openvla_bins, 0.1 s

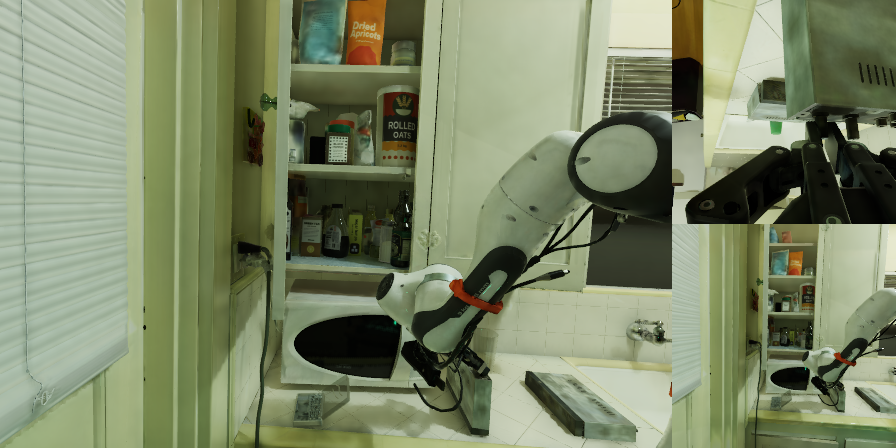R 357 353 793, 73 63 25, -24 -10 97, 11. Camera 553, 4 -100 -6

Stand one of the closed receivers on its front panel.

128 128 128 128 127 126 0
